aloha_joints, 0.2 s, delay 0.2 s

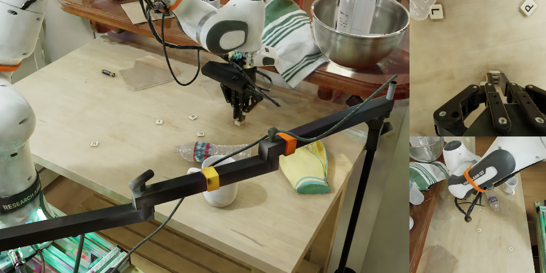R joints -11 29 -8 -110 6 138 -16, 591 -193 33, -2 1 -100, 11 99 1, 17. Camera -375 -796 811, 64 48 -60, 60 -80 0
[-0.185, 0.514, -0.140, -1.914, 0.107, 2.413, -0.288, 0.19]

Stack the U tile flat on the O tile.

[-0.184, 0.500, -0.138, -1.951, 0.107, 2.458, -0.305, 0.00]
